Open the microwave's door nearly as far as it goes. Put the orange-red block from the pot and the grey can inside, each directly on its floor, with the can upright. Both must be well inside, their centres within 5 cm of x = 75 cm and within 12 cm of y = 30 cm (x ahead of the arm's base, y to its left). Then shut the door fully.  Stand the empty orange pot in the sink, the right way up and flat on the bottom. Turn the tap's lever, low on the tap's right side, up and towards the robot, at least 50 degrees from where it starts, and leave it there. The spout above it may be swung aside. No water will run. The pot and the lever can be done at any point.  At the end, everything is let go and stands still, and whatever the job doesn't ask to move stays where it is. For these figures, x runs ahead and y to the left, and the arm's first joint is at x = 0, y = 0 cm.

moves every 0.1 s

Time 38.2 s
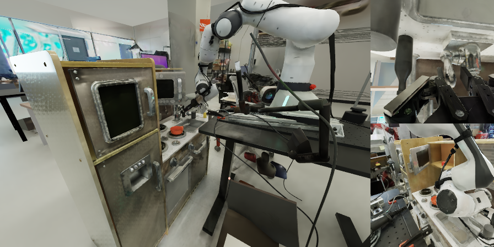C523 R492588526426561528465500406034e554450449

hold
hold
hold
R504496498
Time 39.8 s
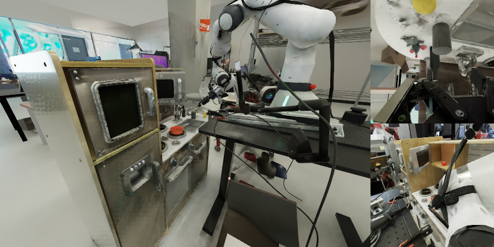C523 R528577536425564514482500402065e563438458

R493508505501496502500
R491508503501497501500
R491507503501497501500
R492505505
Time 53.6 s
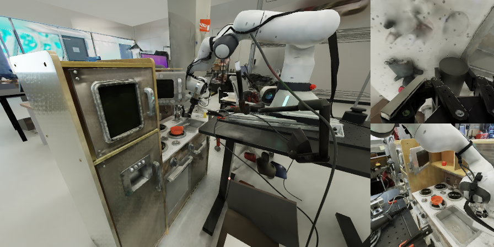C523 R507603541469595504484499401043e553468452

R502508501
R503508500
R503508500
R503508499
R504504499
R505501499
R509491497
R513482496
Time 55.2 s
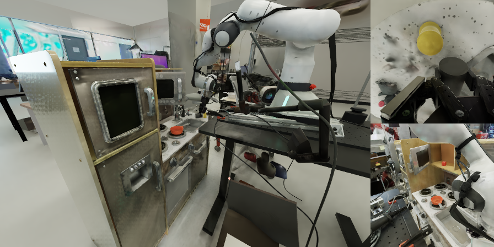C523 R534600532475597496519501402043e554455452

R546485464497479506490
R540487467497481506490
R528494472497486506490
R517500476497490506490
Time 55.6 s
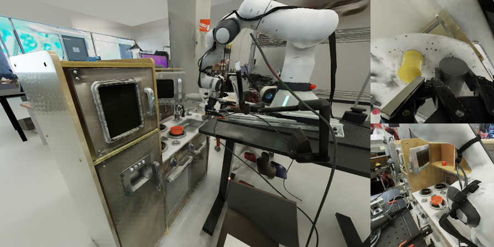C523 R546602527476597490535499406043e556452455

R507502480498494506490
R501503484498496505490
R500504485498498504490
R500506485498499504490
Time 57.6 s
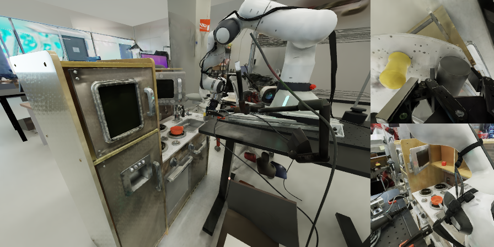C523 R548605522471595487540499408057e557452456

R500497498502500495500
R500496498505500488500
R499495498508500481500
R498493497511500473500
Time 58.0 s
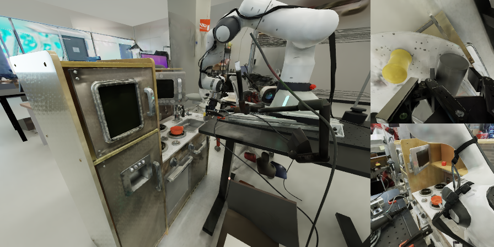C523 R548602522479597490540499408057e555451452

R496492496514500467500
R496495498516500463500
R499499502518500462500
R502505507519500463500e478553434
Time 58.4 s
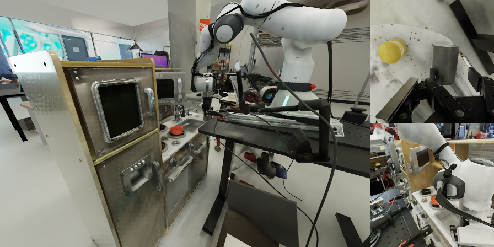C523 R545598518511599499540495409057e547454434

R504508512520499465500
R502510516518499471500
R500509518516499475500
R498509518512500482500
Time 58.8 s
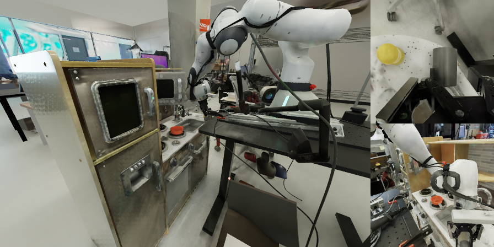C523 R547598517537592512540496408057e544465419

R496507518510500486500e500531495
R495507516508500491500e501521502
R494505513506500495500
R492505511504500497500
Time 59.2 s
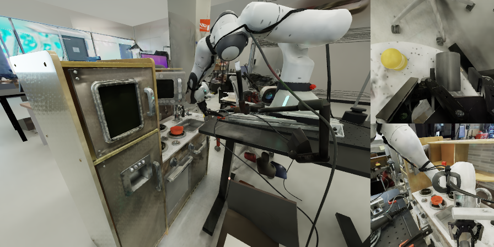C523 R548599519545588517540497408057e544469418

R491505510503500498500
R491506509503500499500
R491506507
R494506505
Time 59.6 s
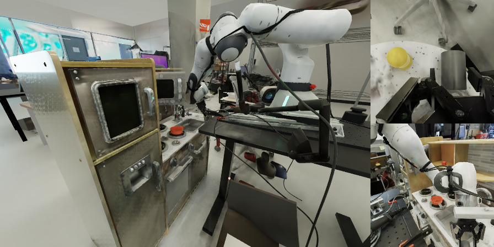C523 R547599521545587518540499408057e544470419

R497504502
R499503500
hold
hold
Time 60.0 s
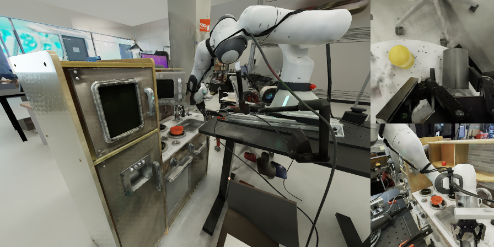C523 R546601521546587519540499408057e544472419

R500498498
R500498498
R500498498
R500498498
R500498498
R500498498
R500498498
R500498498
R500498498
R500498498
R500498499
R501499499
R502499499
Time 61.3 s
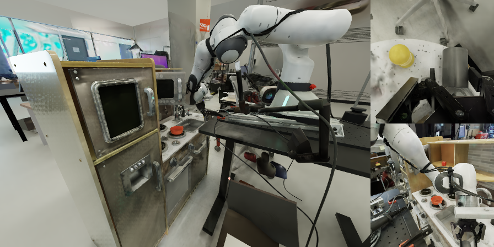C523 R546600521545587519540499408057e544472419

hold
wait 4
R500503499
R500506499500500499500
R501510498500501499500
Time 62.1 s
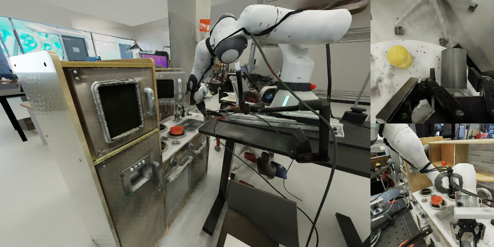C523 R546600521546587519539499408057e544471419

R502514498501502499500e501504509
R502514500e501504511
R501514502501503500500
R498511505
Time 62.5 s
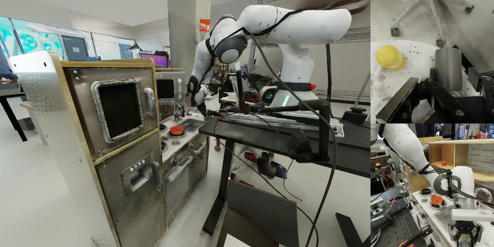C523 R548603518548586517538497408057e544472419

R496508507
R494506508
R494506507
R495505506502500501460
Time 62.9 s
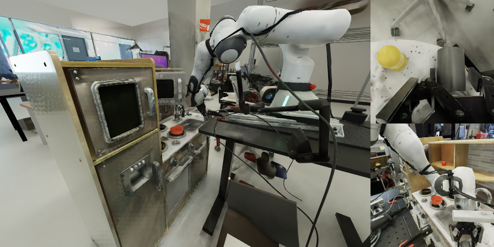C523 R547604520547587517537498407055e544472421

R497504504501500501460
R499503502501500500460
R500502500500500500460
R500502500500500500460
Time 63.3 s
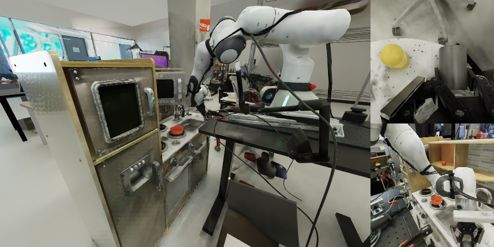C523 R547604520547587518537499407043e544472422

R501502499500500500460
R501502500
R501502500
R501502500
R501502500
R501502499
R501502500
R501502500
R501502500
R501502499
R501502500
R501502500
R501502500
R500498499
R500494499500500501490
R499483498499500504490
R499472497498500506490
R496459493496500510490
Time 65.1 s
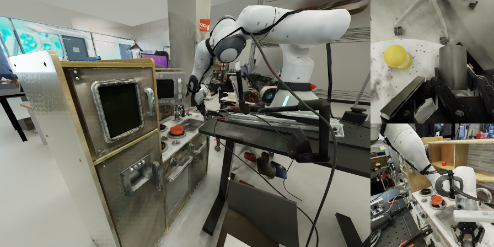C523 R546602521545588519537501407043e544469422

R494449487493500513490e504430504
R486443479491502520490e510413510
R480442472488503525490
R473442463485504531490
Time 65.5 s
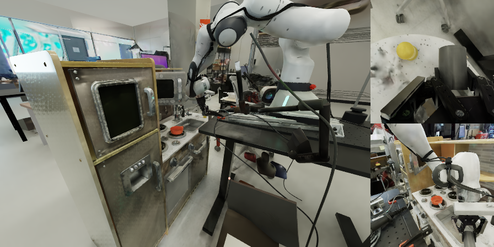C523 R541591520529595514535503406043e546454425

R469441458484504535490
R465439455484504537490
R464437453485503538490
R458435449487504538490
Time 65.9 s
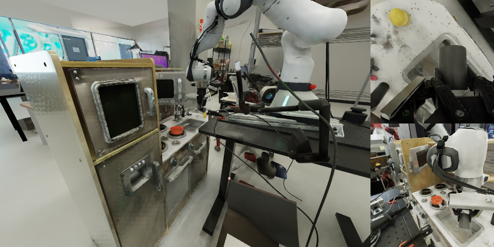C523 R528577511494600500528502404043e555430433

R454434445488505537490e559421517
R450435441491506534490e554433506
R448437439493506530490
R448440439495507526490
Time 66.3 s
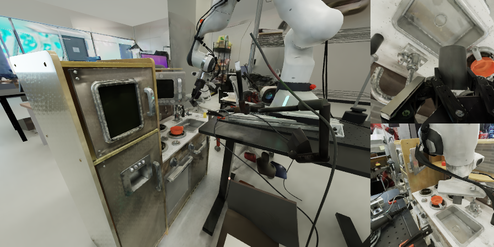C523 R508560499459591494518501402043e568414437

R448445438496507523490
R449449439497508521490
R450452440498508520490
R451456442499509519490
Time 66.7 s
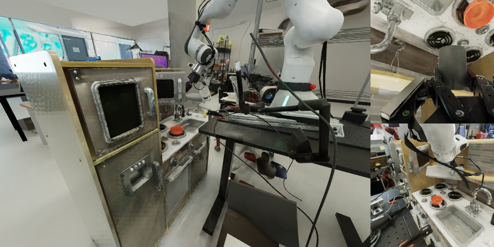C523 R488543483437577496507500400043e574406432

R450460444499510518490
R453470450500510514490
R454478456502510511490
R461487465503509508490
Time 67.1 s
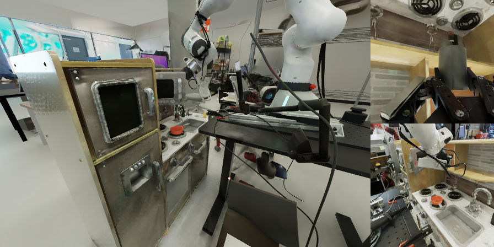C523 R471532469424565502494497400043e575403425

R466494471503508505490
R477502481504506502490
R485507489504504500490
R493510496504502499490e487510482
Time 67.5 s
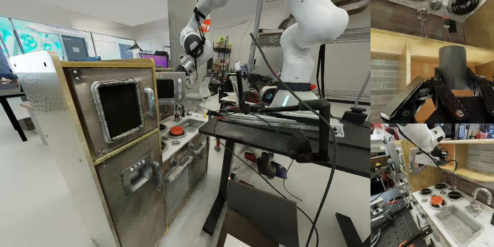C523 R463529462421561507488496401043e573404421

R499511500504501498490e489508484
R502510500504500498490
R502509498503500498490
R502508498
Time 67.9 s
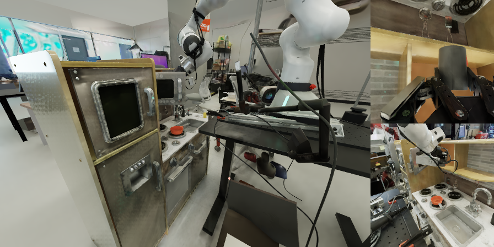C523 R462530463421561509487498401043e572405419

R502508498
R502507497
R501505498
R501503499
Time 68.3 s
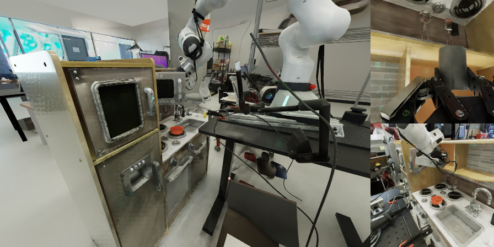C523 R463532462422562510487499401043e571406417

hold
R501499502
R501498502
hold
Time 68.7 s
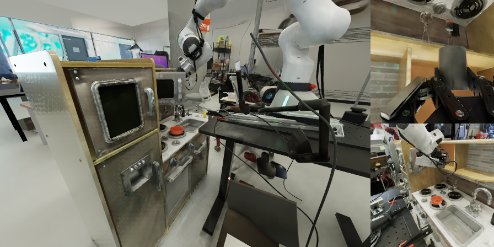C523 R463532462422562510487500401043e570407417

hold
hold
hold
R495499500500501501490
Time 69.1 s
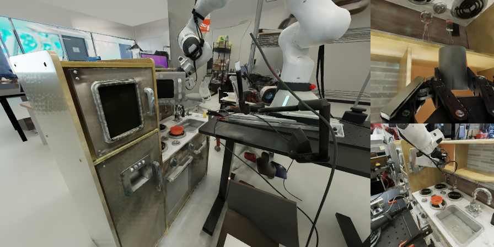C523 R463532462422562510487500401043e570407417

R490499500500502501490
R476501500500505502490
R464504500500507502490e476524480
R456508500501507501490e469533474
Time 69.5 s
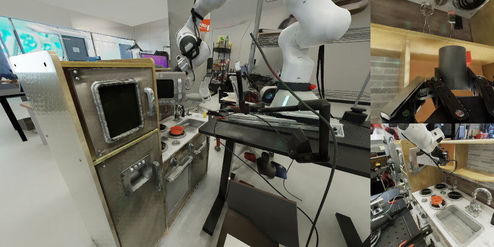C523 R457529463421559514482499402043e568409416

R452512500501507500490
R454515502500507499490
R458515507500507499490
R467516511499506499490e473538483
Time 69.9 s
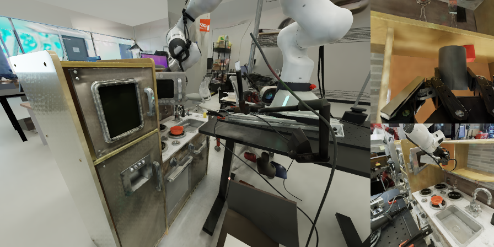C523 R445531462421559518477500403043e561417410

R473515512499505499490e477535483
R482515509500503499490
R487513504
R492510503
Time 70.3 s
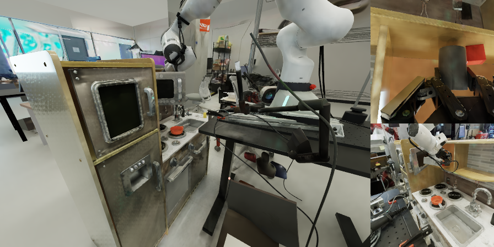C523 R440535464421558521475500403043e556424407

R495506503
R497503503
R498502503
R499502502499501499514
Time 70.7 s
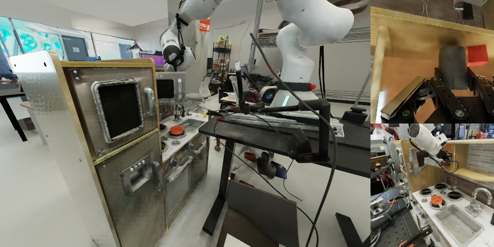C523 R439535465422558521474501403043e556425407

R499503501499501499512
R500503500499500499512
R500503499499500499506
Re499502496
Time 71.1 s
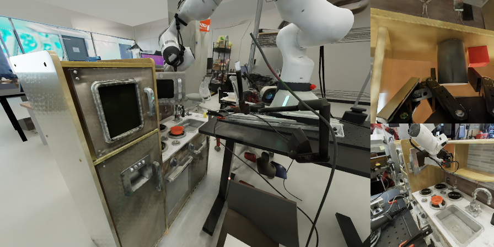C523 R439536465422559521474500403055e555426406

Re500501496
hold
hold
hold
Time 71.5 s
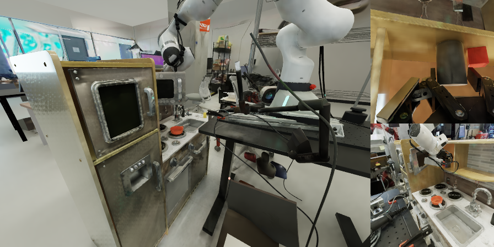C523 R439536465422560521474500403055e555427405

hold
hold
R505498499
R509496497
R519491494
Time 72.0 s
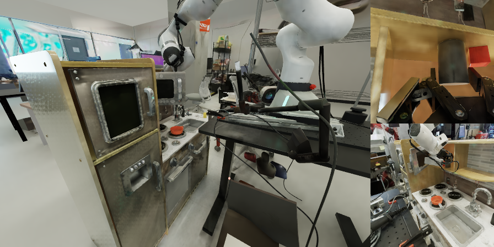C523 R439536465423560521474501404055e555426404

R530486491e518476482
R541481487499497500500e527465483
R549477484498495499500
R555478483496490497500
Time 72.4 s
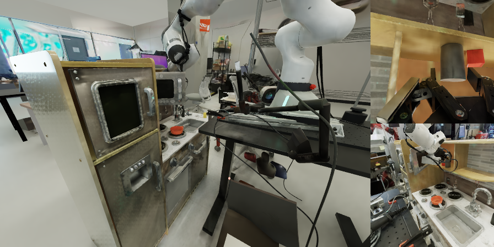C523 R448533464424561522476504403055e559421400

R559479485495487495500
R551481488494488496500
R541483487494490498500
R527487485494492500500
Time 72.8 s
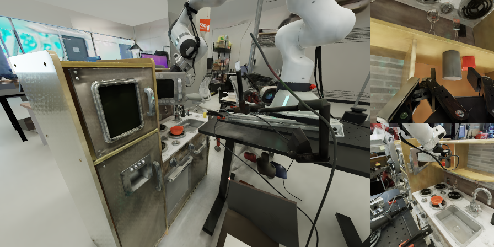C523 R460529465427566514485504401055e566411403

R517492484495494501500
R510495484495496502500
R507497486496497502500
R506497488496497502500
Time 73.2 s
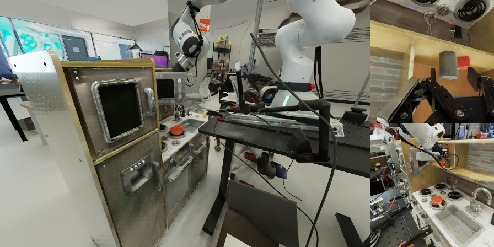C523 R462528463427567512487503401055e569409405

R506497489497498502500
R505496492497498502500e508492503
R504495496
R502496498
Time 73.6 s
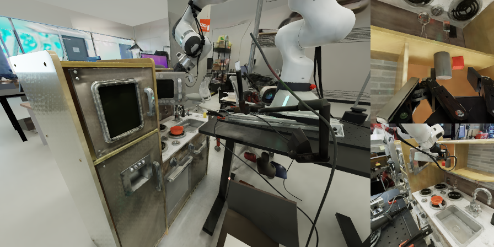C523 R463528461425566508488499401055e570407406

R501497501
hold
hold
R499502501
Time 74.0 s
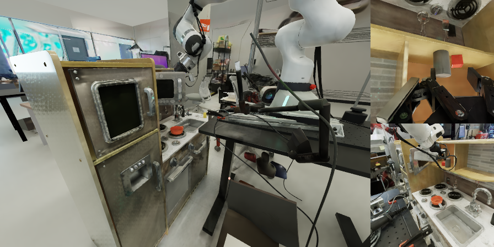C523 R463527461425566508489499401055e571406406

R499502501
R504499502501498497500
R508495502501496495500
R521484503500492489490
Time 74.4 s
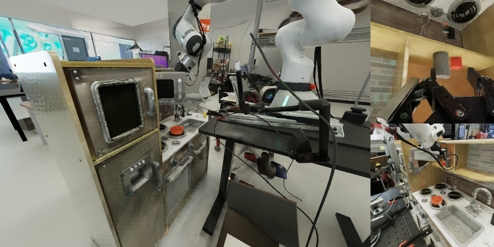C523 R464527461427568505494501400054e572405407

R530475503499490486490
R528473502499492488492
R529467497498495488488
R528468493498497488488
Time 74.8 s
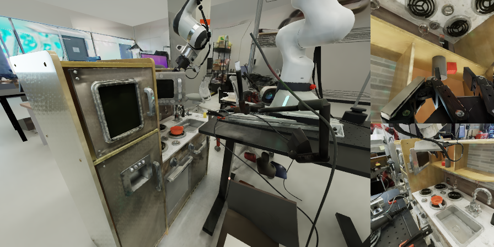C523 R472521463438578498506502400038e580399411

R529468490498498486490
R529469488498499485500
R524470483497505486489
R518474479497511488489
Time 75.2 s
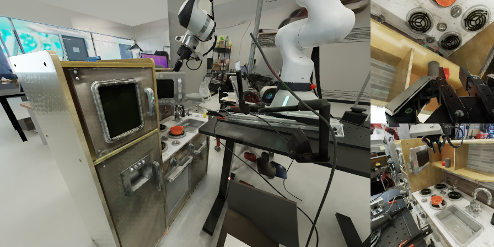C523 R479514461450586496510501401030e590393414

R512475473496515489491
R509478472497516489500
R506477470496519489490
R505479474496519491490
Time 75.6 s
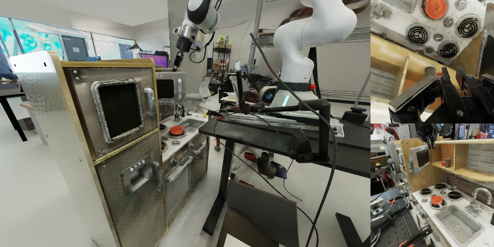C523 R482507454462592501498500400019e599390415

R504476471496522489492
R502479478496519492500
R500474469497524490491
R497470460497529488491
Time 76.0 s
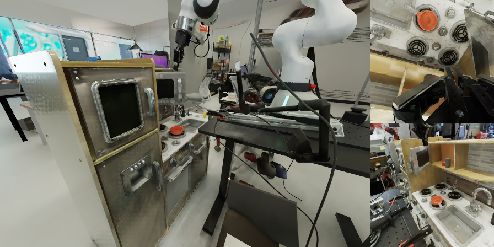C523 R485503446472596504481499402009e604388418

R491475442499535492491
R485481428501538497500
R483503427503535502500
R484522433504532504500
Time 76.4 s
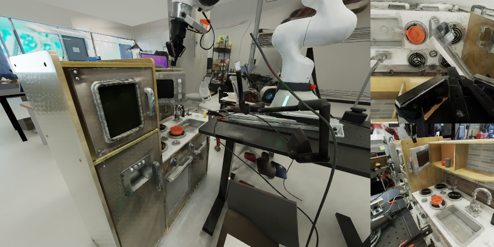C523 R484499424481598510448499415001e605388415

R486539463504523503500
R486550489504515503500
R483541525504509503500
R480528549504506504500
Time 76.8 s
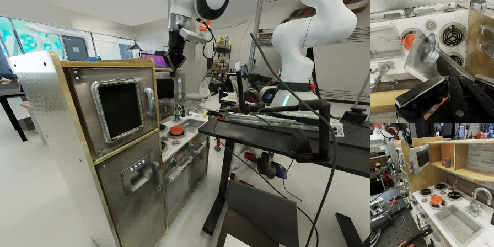C523 R483511420481597516437501422001e598390407

R474512564503502505500
R470503570503498505500e473512502
R463498567503496506500
R458497562503495506500
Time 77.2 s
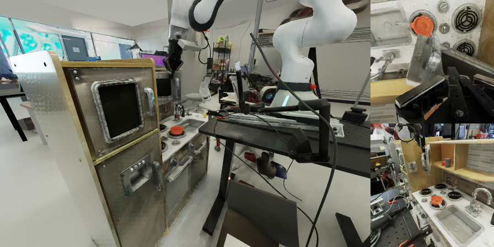C523 R478513441477596518439501421001e591393407

R454498552503495505500
R451501544503495505500
R450502536504495504500
R451504530504495505500
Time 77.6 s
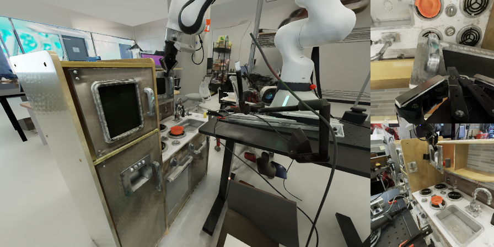C523 R469512455473594519444500417001e584396410

R454504524503497504500
R457504520502498503500
R462503515
R465502512
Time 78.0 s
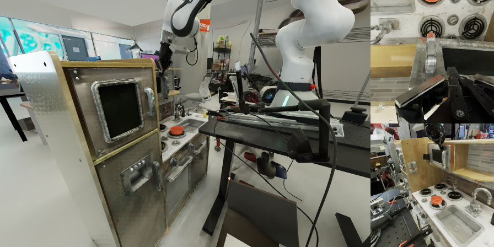C523 R461512462470593521447501416001e578400411

R471503507
R475503504
R480503501
R483503498
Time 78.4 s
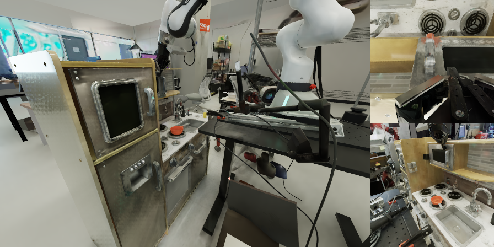C523 R458512465469593521447502415001e576402411

R492504494
R500505490
R521509482498498500500
R540513474498496500500
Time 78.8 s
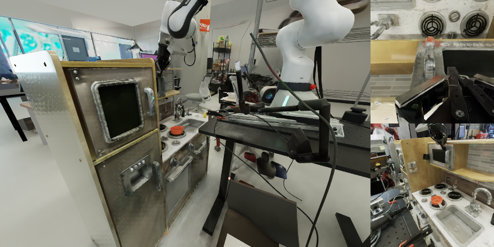C523 R460514463470593521447502415001e576402411

R549523479498485498514
R552531488498476496513
R548537500497469494522
R542539508496466494512
